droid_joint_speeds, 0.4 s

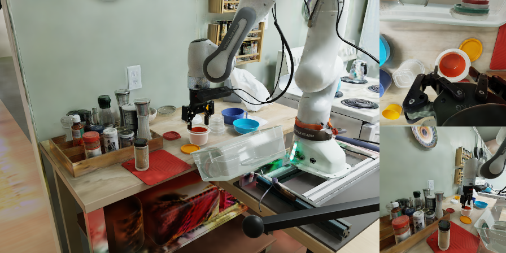R joints 16 0 21 -152 -1 153 38, 338 258 70, 0 0 -100, 0 100 0, 81. Camera -598 973 572, 75 -54 -39, -58 -81 0

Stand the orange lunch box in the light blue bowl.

[-0.02, -0.16, -0.04, 0.03, 0.11, -0.18, -0.16, 0.07]
